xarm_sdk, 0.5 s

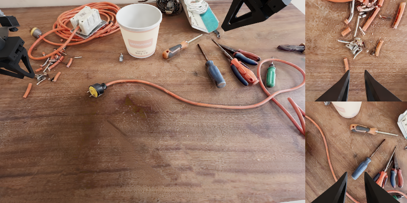R 502 -139 179, 28 32 -91, 75 -67 0, 29. L 469 371 55, 3 0 -100, 6 -100 1, 25. Base. Camera 219 26 340, 50 -1 -87, 0 -100 0
right.set_servo_cartesian([502.5, -139.2, 178.7, 179.9, -25.1, 48.2])
right.set_gripper_position(242)
left.set_servo_cartesian([468.9, 370.8, 54.8, 179.7, -1.8, 3.4])
left.set_gripper_position(214)
base.move(0.0, 0.0, 0.0)

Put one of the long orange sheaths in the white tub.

right.set_servo_cartesian([502.5, -139.3, 178.8, 179.9, -25.1, 48.2])
right.set_gripper_position(258)
left.set_servo_cartesian([458.4, 385.2, 48.5, 179.7, -1.3, 3.6])
left.set_gripper_position(259)
